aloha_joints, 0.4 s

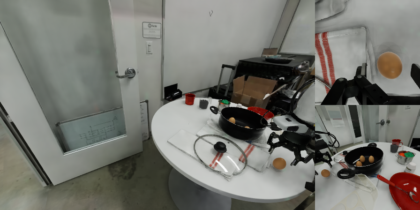R joints -28 36 18 -147 -98 169 -6, 328 44 56, 1 -2 -100, -100 0 -1, 66. Camera 338 711 516, 72 -52 -46, -58 -81 1
[-0.496, 0.627, 0.323, -2.559, -1.716, 2.949, -0.096, 0.78]

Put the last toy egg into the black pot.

[-0.504, 0.705, 0.318, -2.516, -1.807, 2.948, -0.032, 0.78]
